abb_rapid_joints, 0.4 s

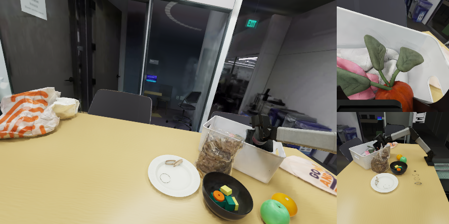R joints 1 138 116 -18 37 9, 605 -87 94, 63 -59 -51, -54 -80 26, 64. Camera 16 508 451, 94 -12 -33, -7 -98 17
MoveAbsJ [0.9,137.9,116.1,-17.6,36.6,8.6], vmax, fine, tool0;
g_MoveTo 63.6;

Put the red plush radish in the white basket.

MoveAbsJ [0.9,137.9,117.0,-19.0,36.6,8.5], vmax, fine, tool0;
g_MoveTo 74.0;
